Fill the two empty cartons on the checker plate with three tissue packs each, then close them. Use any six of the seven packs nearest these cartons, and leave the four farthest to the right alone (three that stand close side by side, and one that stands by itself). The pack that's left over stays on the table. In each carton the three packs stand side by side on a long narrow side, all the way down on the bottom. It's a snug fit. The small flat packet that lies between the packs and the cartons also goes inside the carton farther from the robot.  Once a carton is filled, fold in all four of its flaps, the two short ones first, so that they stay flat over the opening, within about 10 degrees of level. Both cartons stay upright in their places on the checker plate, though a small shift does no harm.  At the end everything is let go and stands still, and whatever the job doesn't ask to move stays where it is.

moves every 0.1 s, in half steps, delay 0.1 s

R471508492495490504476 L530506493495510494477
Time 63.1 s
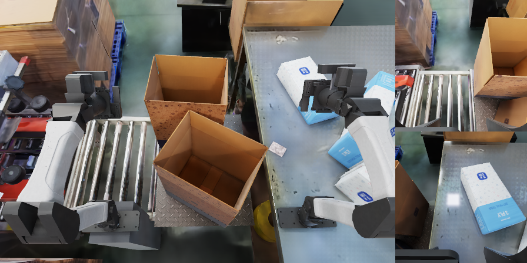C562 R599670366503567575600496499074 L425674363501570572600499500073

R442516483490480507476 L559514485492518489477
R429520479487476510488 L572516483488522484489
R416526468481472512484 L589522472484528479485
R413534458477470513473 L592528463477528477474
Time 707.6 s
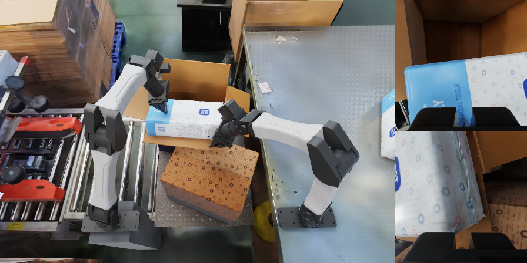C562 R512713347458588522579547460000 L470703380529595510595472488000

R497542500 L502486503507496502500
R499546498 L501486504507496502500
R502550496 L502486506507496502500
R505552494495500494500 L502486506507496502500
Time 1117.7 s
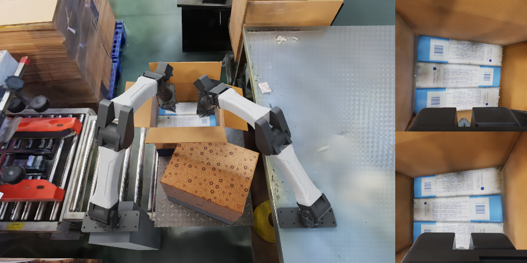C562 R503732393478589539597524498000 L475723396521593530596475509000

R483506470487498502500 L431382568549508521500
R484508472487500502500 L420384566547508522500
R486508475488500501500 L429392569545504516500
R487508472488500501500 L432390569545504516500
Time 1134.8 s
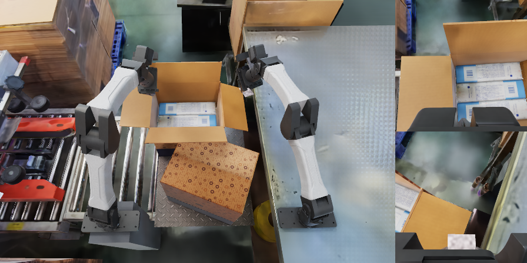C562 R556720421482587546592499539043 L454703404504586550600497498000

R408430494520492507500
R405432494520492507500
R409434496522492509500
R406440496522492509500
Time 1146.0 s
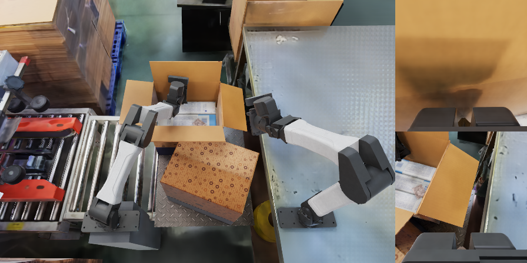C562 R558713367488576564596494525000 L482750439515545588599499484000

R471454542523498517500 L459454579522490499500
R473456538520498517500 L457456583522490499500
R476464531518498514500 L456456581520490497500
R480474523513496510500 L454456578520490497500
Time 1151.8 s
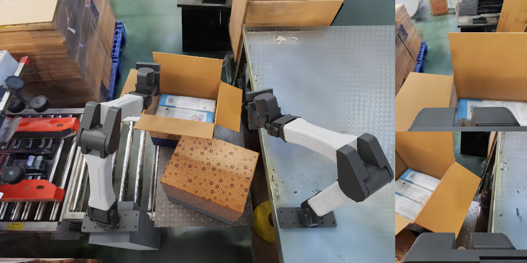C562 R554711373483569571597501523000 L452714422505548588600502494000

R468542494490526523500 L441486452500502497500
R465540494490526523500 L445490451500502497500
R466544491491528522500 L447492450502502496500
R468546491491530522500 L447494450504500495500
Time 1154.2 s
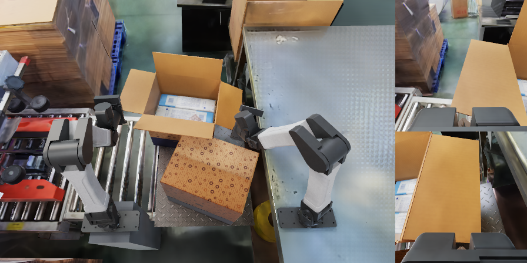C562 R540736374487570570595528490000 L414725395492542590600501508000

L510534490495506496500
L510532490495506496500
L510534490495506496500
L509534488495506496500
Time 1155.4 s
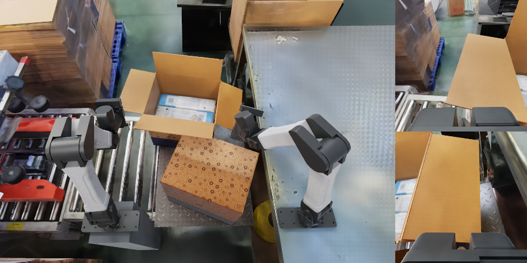C562 R540737373487571570596528490000 L416729394495543590600500505000

R492516503 L500504503
R486534508 L499506506
R488534527 L499504506
R493532548 L499498506
R493514563507500502500 L499492508
R493498570511500504500 L499492508
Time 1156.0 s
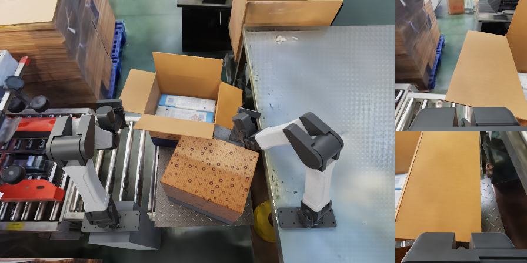C562 R539741374488573568596526490000 L416731393495544589600500505000

R503490553516498505500 L499492508
R507482545523498507500 L499492508
R513468543529496508500 L499492508
R519458541530496510500 L499492508
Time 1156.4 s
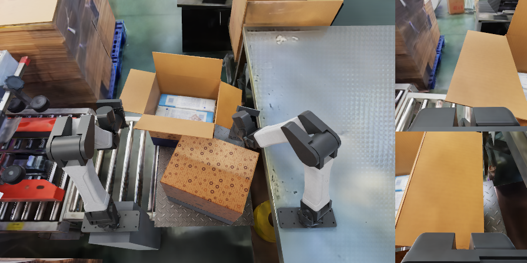C562 R539742376486571569596527492000 L416731393495544589600500505000

R523442537532494509500 L499492508
R521428537533492510500 L499496506
R512410536536482505500 L500500517
R507402535537474499500 L504504532
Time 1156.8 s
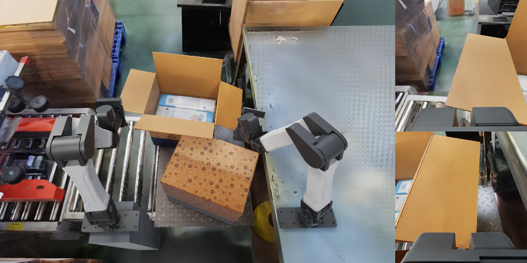C562 R543738375482565574596529499000 L416729395495543590600500505000

R497396535534466489500 L505506534
R487392535532460483500 L507512522497500500500
R480398533529456478500 L505506516499502498500
R473400533526452478500 L506496518502506499500
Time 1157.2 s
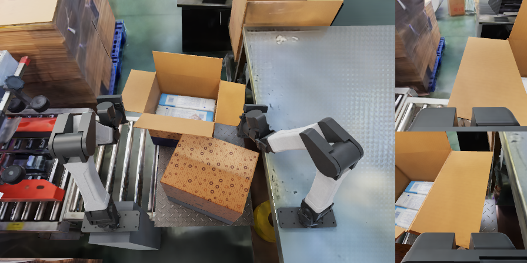C562 R545729375476560576597521514000 L415731398495544590600500506000

R463400538524448479500 L507478520504516499500
R457398540522444483500 L509468518504526499500
R447400543520442487500 L513460518504530499500
R440402543519440488500 L514452515504530499500
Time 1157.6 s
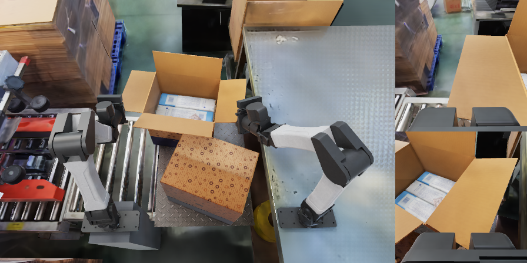C562 R542720376466561571593508537000 L415732399499546589600500501000

R429406546516444488500 L517440512506530498500
R421412548513448490500 L517426510507528500500
R413430554504458489500 L523410507504534499500
R410460553496468485500 L529402505503538500500
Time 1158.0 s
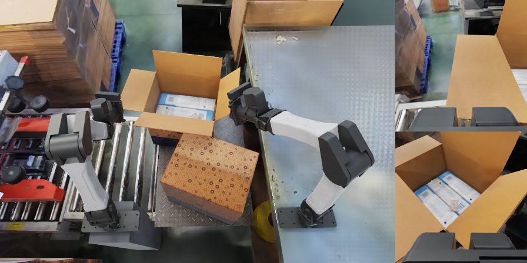C562 R533708379452563561580503560000 L415728400510547588599500489000

R424492552490482480500 L544398502496544501500
R438516544486492478500 L555402496490550503500
R451532542486502478500 L569410488484554505500
R460540540485510476500 L577416482479554506500
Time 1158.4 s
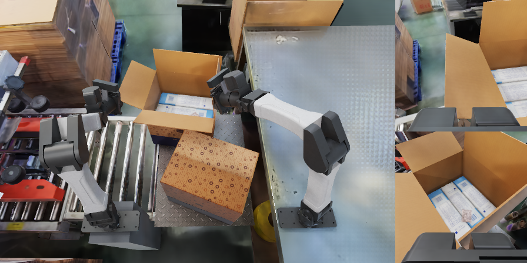C562 R517702385448568552572502569000 L418716402524550583596501472000

R466554541486516478500 L593430477476548508500
R468564544487522480500 L607440476474542509500
R488556537491522484500 L593456474482532506500
R493566538491522484500 L601478471478526507500
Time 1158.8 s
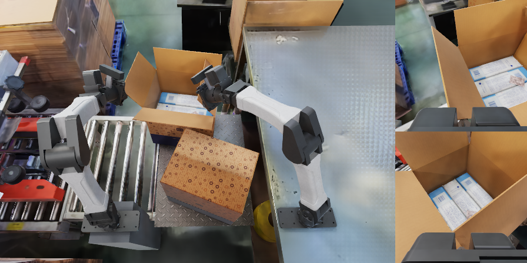C562 R507706389453574548573501568000 L427706404536559572589502454000

R494576535491524484500 L599498472472518509500
R492590546496524488500 L600508482468506514500
R497596555503524490500 L591522491466494518500
R505592556505522494500 L575552483463484518500
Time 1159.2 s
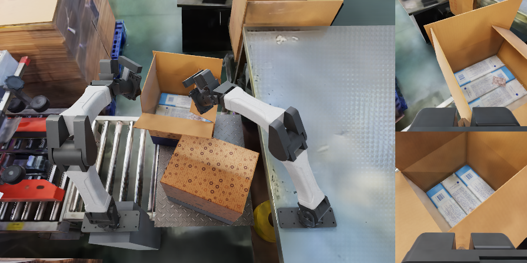C562 R503715388461580545576501565000 L443701404541565564583502444000

R500584553507518500500 L560572477459476516500
R496554548508514504500 L545584476464472512500
R495532544509510506500 L538586481468472511500
R495500539509508506500 L530588483476474508500
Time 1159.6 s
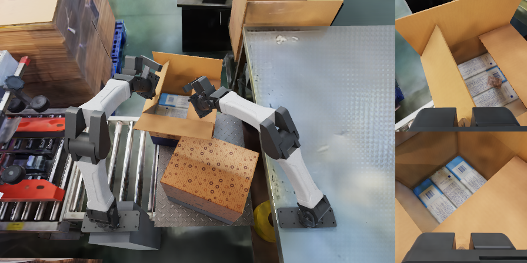C562 R503725391466582546580499560000 L456708405534575557585501447000

R495480536506508505500 L524588489482476506500
R497452530506508505500 L515586494488480504500
R503434523505506504500 L508584501494482502500
R511452514500506500500 L504568502498486501500
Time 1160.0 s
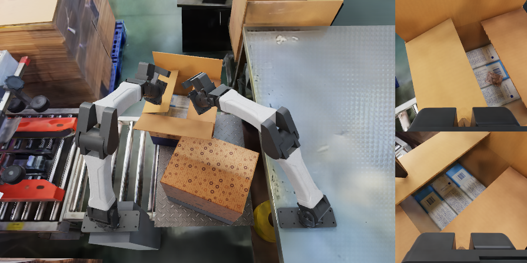C562 R501720393464579549580499560000 L460719404529580553588499453000

R514470509499506498500 L500550497498488501500
R512478513500506500500 L502532493498492501500
R511486514501506502500 L505502494498492501500
R508484517504506502500 L507486490497494502500
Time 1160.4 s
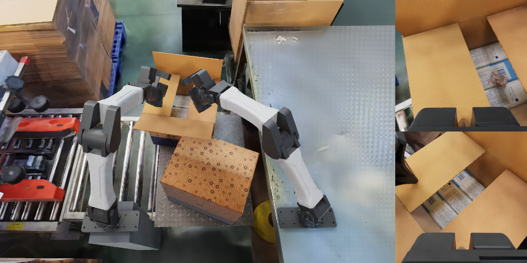C562 R502717392466581548580499560000 L460724406527580554590499456000

R506482518505506504500 L507484490497494502500
R506482518505506504500 L506472488496494501500
R504482519505506504500 L505464486496494501500
R503484518505504504500 L501460484496494501500
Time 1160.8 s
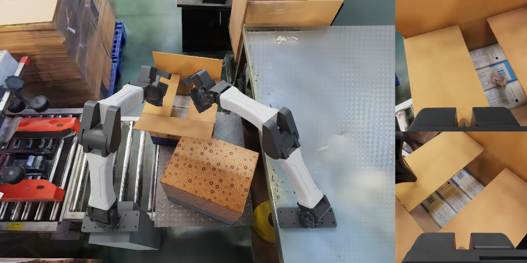C562 R502717393466581548581499559000 L461723406527580554590500456000

R502484516 L500458483496494501500
R500488510 L500456483
R496490505 L501452484
R494490502 L500448487
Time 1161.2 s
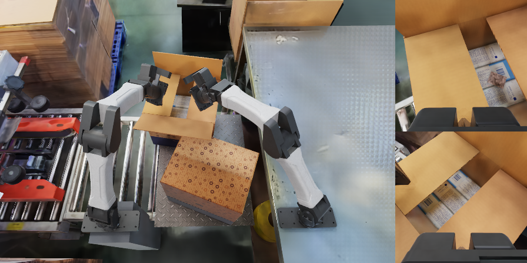C562 R504716394467580550582498557000 L460721405526581552590499456000

R494492502 L500444487
R494492502 L500444487503494500500
R494492502 L500446490504494499500
R494494502 L501452492504494499500
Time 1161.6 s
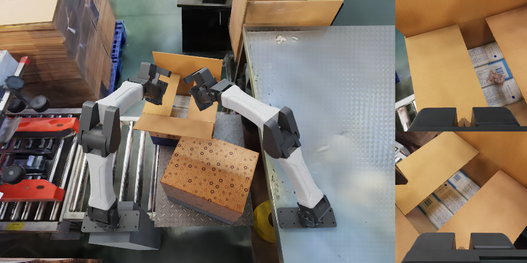C562 R504716394467580550582498557000 L460719405526582552590499456000

R494494502 L501456492503494500500
R496494501 L500460490
R496494501 L501462492
R497496500 L502464493
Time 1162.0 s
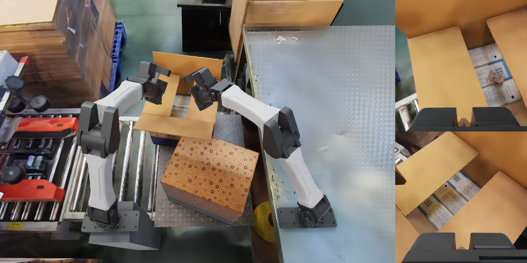C562 R503715395466579550582498557000 L460718404525582552590499457000

L505474496
L503488498
R502504499 L500504497
R500504497 L499510496
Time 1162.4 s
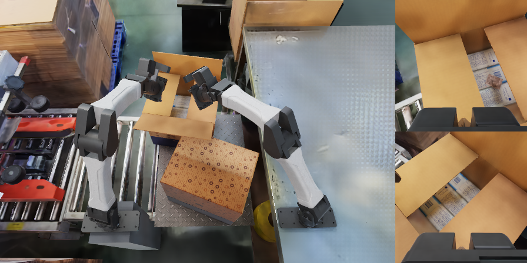C562 R503714395466579551582498557000 L460712404525580554591500459000

R500504497 L498510497
R500504497 L499510498
R502504499 L500508500
R502504499 L500508500
R502504499 L500508500
R500504497 L500508500
R500504497 L500508500
R502504499 L500508500
R490494477502504499500 L507500530508498497500
R478482454504508499500 L515492556516496495500
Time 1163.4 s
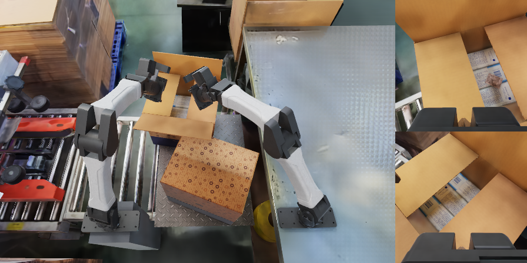C562 R503714395466579551582498557000 L460712404524581554591500459000

R474476442507510500500 L520486576522494493500
R464468427511510502500 L524482592527494492500
R465466424512512503500 L528478597531492491500
R476474435511514502500 L526478591530492493500
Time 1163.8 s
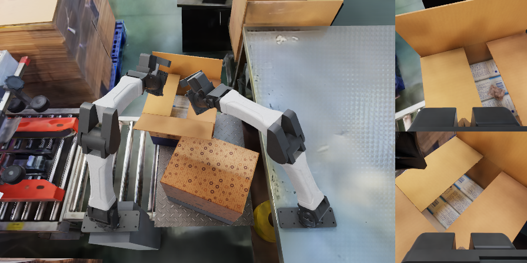C562 R498709384467577555583496555000 L463708414525574562592501461000

R486476438512518503500 L529472591533492490500
R492480436514520505500 L530468593534490489500
R499486436512518503500 L528468589532490489500
R496484432515518506500 L528466589533490487500
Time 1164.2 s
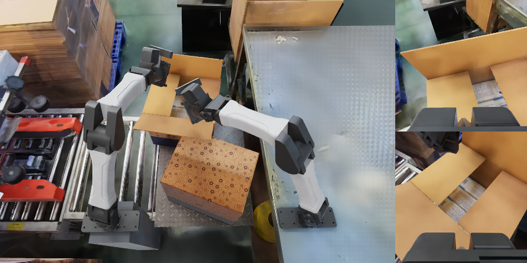C562 R496704372469573561586494550000 L466703425525563573594503465000

R497482430516518508500 L528462589535490486500
R500486434514518509500 L524464582533492487500
R505488434516518511500 L525462579533492487500
R510492430517518512500 L525458579535492486500
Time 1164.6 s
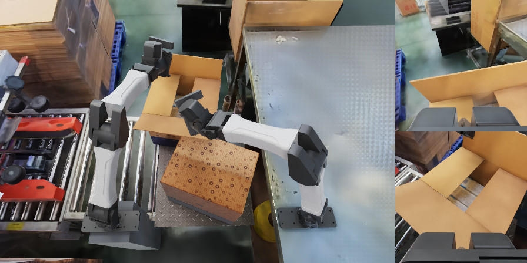C562 R496701361470567567589494546000 L469697435525552581595503469000

R514498436514518512500 L526460573532492486500
R514516436514518512500 L526456573534492485500
R512534440514518515500 L526450573537490482500
R513540455511514512500 L522460561531492484500
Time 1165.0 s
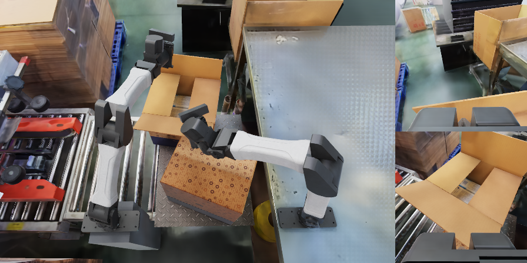C562 R498699349470560574592497540000 L472689445525538589596502472000

R505560476508510507500 L522492566526494488500
R494568499504508505500 L522522576524496492500
R492554506502506503500 L520548570518498494500
R495548504 L515572549508498497500
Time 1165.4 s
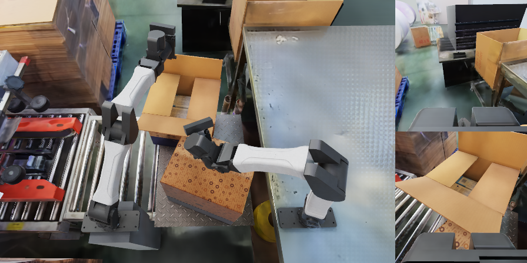C562 R498705345469556577593501537000 L476685457524521595597500475000

R501550502499504496500 L509580526497500500500
R506554498498504491500 L506566515
R510558497496504488500 L503548500493500500500
R510556497496502488500 L500544490488500501500
